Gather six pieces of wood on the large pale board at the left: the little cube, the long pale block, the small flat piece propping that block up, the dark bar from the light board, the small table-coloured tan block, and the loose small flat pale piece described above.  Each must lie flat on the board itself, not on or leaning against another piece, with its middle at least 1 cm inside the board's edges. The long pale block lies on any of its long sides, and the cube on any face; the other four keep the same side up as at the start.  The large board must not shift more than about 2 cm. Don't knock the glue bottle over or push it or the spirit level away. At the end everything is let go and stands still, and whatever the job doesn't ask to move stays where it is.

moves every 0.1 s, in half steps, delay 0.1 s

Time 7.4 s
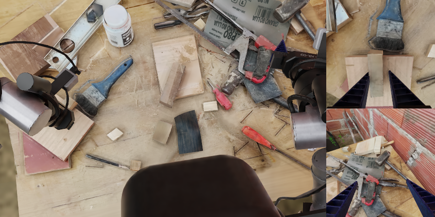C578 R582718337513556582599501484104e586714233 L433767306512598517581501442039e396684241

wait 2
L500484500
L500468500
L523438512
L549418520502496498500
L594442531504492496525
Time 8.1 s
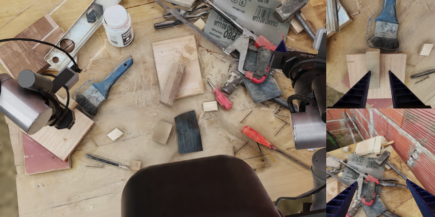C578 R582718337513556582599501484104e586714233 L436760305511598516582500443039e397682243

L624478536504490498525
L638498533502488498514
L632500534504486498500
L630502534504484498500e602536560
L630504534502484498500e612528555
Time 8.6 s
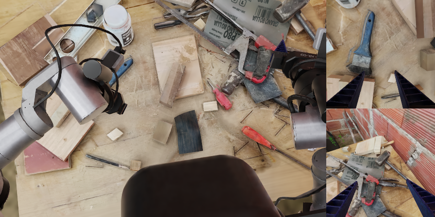C578 R582718337513556582599501484104e586714233 L468755314511597521589500454063e414688258

L630506532502484498500
L626506534502486500500
L608508529502490500500
L588510527502492502500
L553512520500494502500
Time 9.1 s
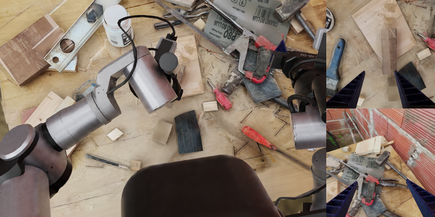C578 R582718337513556582599501484104e586714233 L497757321510597524594499465063e440692269

L531512514
L507508509e507486511
L506500502e497488508
L496496506
L498498504
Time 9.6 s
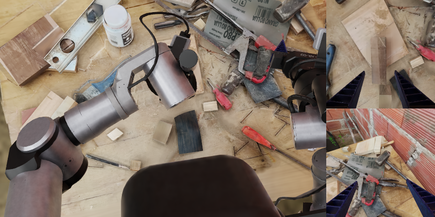C578 R582718337513556582599501484104e586714233 L505760323508597524594500467063e448690272

L498498504
L498498504
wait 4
L500508502
L500518504
L502534504
L506548504
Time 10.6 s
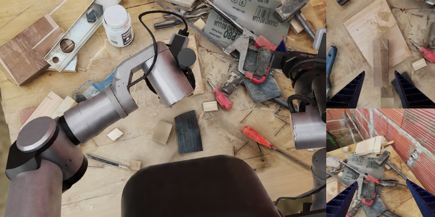C578 R582718337513556582599501484104e586714233 L505761325508597524594500467063e449690272

L504546504
L502538502e508496503
L502524500e504490506
L500512504
L500506502500498500460
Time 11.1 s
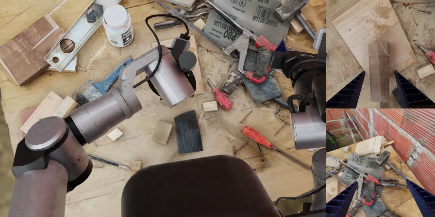C578 R582718337513556582599501484104e586714233 L506770326508597524594500467063e451690272

L502504498500500500460
L504502496500500500460
L504502496500500500464
L504502496500502500464
L504502496500502500464
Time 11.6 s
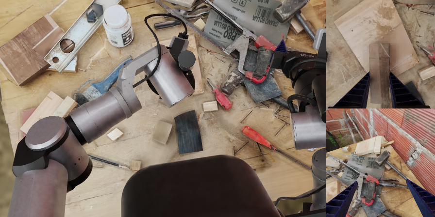C578 R582718337513556582599501484104e586714233 L505770327508597524595500468037e452690272

L504502496
L502502496
hold
hold
L500488498
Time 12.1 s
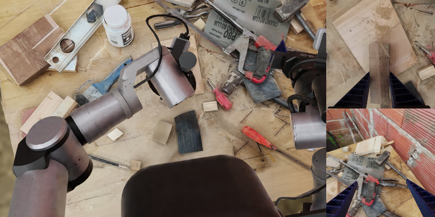C578 R582718337513556582599501484104e586714233 L506770327508597525594501467037e452690272

L500476498
L488446501
L478418504
L438422495502504498490
L405440485502510498490
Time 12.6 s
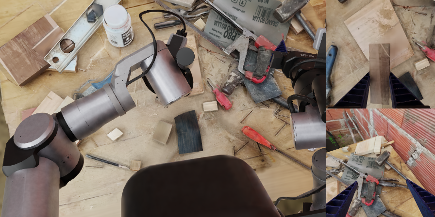C578 R582718337513556582599501484104e586714233 L502760325508597524594500466037e444687272

L376472474500510500490
L378488470502512498490
L372498470502512500490
L374498470500512500490
L376496472500512498490
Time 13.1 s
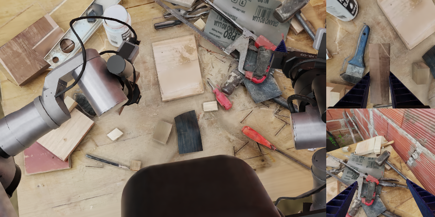C578 R582718337513556582599501484104e586714233 L474755318510597523591501458037e418685264

L372496474502512498490
L370498472502512500490
L370500472500510500490e434474421
L374498474500508500490e446474424
L372498474502506500490
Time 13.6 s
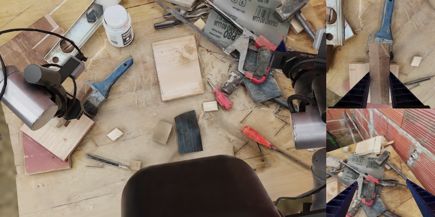C578 R582718337513556582599501484104e586714233 L439755310514597521584500445037e395677244

L387498479502506502490
L405498481
L441496489500500500490
L456496495
L482496503
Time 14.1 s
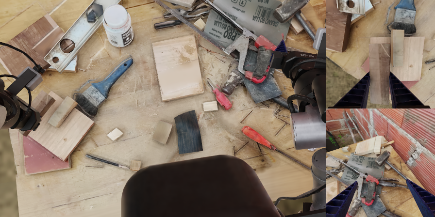C578 R582718337513556582599501484104e586714233 L416756304515597520581500442037e387670233

L490496503
L498496506
L498496506
L496494504
L498494504
L498496504
hold
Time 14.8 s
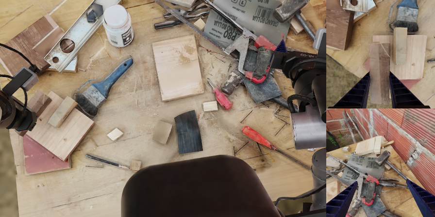C578 R582718337513556582599501484104e586714233 L415756304515597520581500442037e387670232

hold
L500506502
L500516502
L500534500
L500548496
L500546494
L500540496
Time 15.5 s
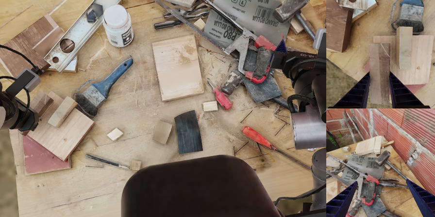C578 R582718337513556582599501484104e586714233 L414762305515597521581500442037e388673232

L500528498
L500520496
L500510496500502500514
L500508496500502500512
L500506496500500500510
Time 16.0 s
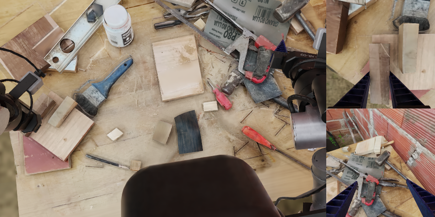C578 R582718337513556582599501484104e586714233 L414766305515597521581500442042e389676233

L500504496
L500504496
L500502498
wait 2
L500486498
L500472498
L520444498498502502500
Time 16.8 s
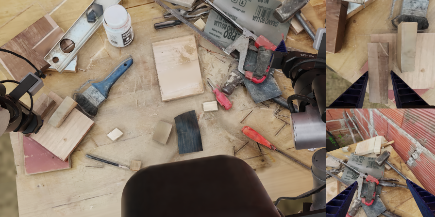C578 R582718337513556582599501484104e586714233 L414765304515597521581500442047e389675233

L542424495496506502500
L587446491496514506500
L614478481491518509500
L637500473487524509500
L628502478487524513500
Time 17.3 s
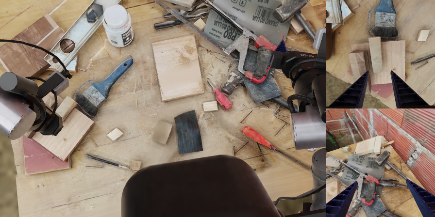C578 R582718337513556582599501484104e586714233 L432755300511599513576500435047e392675240

L626508476487522513500e578554582
L624510478489522513500e588546579
L602516480491516509500
L579522486493512508500
L541524493496506506500
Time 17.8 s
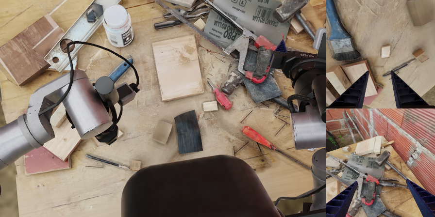C578 R582718337513556582599501484104e586714233 L462759294501600501564500423047e410685258

L520522498
L504512502e501488510
L504504500e499486510
L496498504
hold
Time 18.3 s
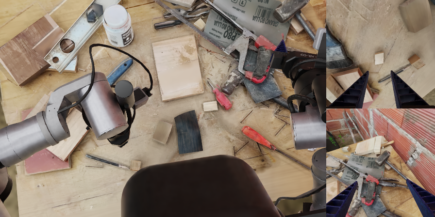C578 R582718337513556582599501484104e586714233 L466763293500600500563500422047e414686261

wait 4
L500510502
L500522500
L498546498
L500564496
L498562494
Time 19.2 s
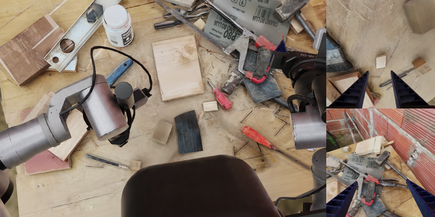C578 R582718337513556582599501484104e586714233 L466767294500600501563501422047e415688261

L500550494
L502534496
L502522496
L500510496500502500460
L500506496500502500460
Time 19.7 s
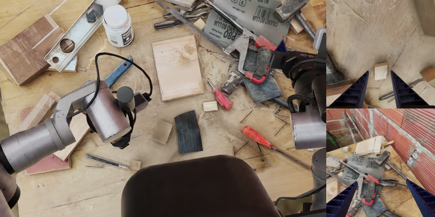C578 R582718337513556582599501484104e586714233 L466778293499600500563501422040e417692259

L502502498500502500467
L502502498498500500477
L500502498498500500477
L500502498500500500477
hold
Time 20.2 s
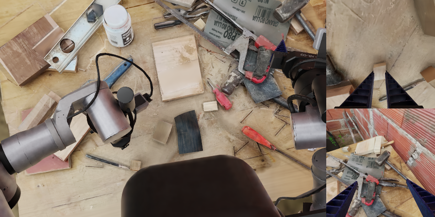C578 R582718337513556582599501484104e586714233 L466778293500600500562500422024e417692259

hold
hold
hold
L500490498
L500476498
L498442500
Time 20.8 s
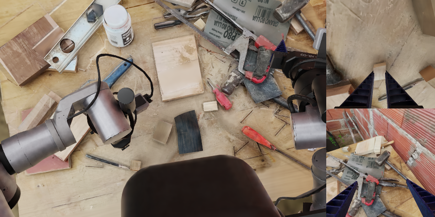C578 R582718337513556582599501484104e586714233 L466777292499600500562500421024e416691259

L498414506
L462408499502490498490
L425414488502480500490
L392450475502474502490
L386480469502472498490
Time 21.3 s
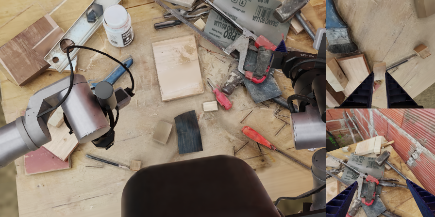C578 R582718337513556582599501484104e586714233 L455759290499600499570500428024e406682255

L394498468500474500490
L414500477502480500490
L445500484500490498490
L463498491500494500490
L486498499
